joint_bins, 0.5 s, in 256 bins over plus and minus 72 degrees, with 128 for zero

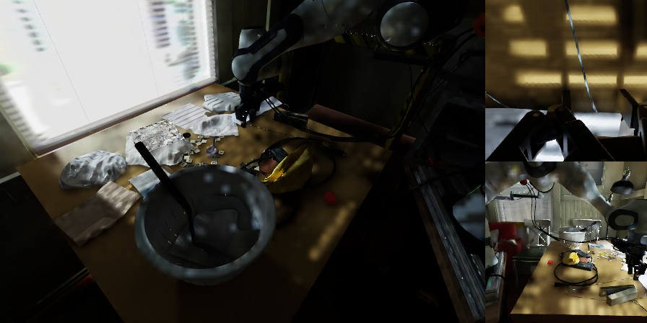R joints -15 61 -18 -72 21 132 -12, 663 -344 14, 2 -1 -100, 42 91 0, 51. Camera 479 472 530, 18 -73 -65, -97 -25 1

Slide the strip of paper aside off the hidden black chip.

126 134 128 141 127 122 130 149
